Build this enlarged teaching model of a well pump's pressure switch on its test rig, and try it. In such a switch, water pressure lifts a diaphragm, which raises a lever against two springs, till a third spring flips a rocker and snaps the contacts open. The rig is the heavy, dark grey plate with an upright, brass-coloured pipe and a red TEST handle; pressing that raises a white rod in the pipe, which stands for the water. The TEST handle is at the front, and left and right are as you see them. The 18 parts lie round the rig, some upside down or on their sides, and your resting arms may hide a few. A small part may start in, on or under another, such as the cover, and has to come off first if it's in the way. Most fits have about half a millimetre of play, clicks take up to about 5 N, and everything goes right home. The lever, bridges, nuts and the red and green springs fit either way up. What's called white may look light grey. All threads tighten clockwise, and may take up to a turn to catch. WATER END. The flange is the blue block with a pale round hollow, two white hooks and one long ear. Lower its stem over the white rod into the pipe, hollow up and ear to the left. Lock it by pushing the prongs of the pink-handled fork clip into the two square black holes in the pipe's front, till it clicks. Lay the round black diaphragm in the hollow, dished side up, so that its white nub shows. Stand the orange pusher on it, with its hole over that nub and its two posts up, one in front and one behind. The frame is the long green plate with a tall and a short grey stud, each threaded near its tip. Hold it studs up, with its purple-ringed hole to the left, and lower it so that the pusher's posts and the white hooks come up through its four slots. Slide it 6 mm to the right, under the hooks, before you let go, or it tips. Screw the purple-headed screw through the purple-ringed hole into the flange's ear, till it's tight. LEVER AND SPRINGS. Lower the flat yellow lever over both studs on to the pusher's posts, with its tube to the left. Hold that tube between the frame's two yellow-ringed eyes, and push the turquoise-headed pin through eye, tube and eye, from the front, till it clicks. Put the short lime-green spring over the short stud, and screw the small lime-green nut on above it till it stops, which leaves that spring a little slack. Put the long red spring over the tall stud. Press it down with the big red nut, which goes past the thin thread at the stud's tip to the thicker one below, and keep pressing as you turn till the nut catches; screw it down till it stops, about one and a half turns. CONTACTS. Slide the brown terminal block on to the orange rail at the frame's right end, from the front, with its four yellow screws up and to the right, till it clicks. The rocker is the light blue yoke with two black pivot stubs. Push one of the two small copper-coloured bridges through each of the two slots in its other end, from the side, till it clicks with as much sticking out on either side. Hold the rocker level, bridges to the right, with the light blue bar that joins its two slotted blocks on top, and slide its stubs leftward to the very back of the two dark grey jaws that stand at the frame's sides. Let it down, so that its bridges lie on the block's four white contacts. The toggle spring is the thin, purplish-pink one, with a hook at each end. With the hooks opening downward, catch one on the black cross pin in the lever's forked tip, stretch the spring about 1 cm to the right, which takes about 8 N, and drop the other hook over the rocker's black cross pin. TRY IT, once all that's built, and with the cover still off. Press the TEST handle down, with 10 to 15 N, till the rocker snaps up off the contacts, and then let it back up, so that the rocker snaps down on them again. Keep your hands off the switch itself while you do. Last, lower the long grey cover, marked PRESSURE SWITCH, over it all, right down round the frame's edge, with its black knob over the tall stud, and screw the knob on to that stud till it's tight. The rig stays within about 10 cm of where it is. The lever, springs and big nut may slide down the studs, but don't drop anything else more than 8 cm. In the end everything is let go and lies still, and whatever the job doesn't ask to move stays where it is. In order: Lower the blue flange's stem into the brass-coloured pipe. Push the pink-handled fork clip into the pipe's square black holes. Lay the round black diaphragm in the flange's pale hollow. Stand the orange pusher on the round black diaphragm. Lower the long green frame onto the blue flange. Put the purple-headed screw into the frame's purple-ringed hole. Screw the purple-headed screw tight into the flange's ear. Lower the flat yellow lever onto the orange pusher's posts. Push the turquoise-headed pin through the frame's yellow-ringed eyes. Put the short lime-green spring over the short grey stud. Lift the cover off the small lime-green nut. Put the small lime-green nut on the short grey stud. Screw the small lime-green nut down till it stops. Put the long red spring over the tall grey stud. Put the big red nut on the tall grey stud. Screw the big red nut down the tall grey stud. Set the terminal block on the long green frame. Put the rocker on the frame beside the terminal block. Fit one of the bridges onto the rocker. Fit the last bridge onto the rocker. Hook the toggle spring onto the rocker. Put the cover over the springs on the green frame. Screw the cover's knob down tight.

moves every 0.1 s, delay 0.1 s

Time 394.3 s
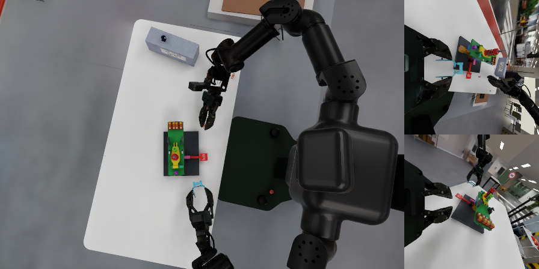C584 R504778288477550416446565553026e578690370 L498778221490557581598491518057e552686122

R501503502504495504500 L509494522508501499490
R502505503505493506500 L507491529510500500490
R501504503505492507500 L509492533510499500490
R501503502503494504500 L507495522507500500490
R500503502503494504500 L506495523507500500490e498515506
